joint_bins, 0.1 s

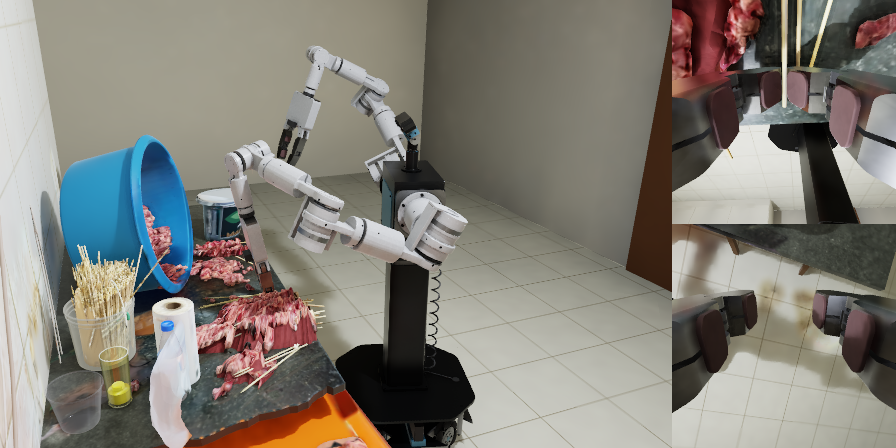R joints 63 48 141 66 -57 96 -17, 445 -468 1037, 35 5 -94, 49 -86 13, 71. L joints -27 76 9 -58 -124 108 -61, 496 290 783, -19 -4 -98, 21 -98 0, 15. Torso joints 20. Base. Head 0 30. Camera 391 1983 1640, -6 -94 -34, -100 6 0

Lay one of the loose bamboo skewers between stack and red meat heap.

128 128 128 128 128 128 128 180 128 128 128 128 128 128 128 69 128 128 128 128 128 128
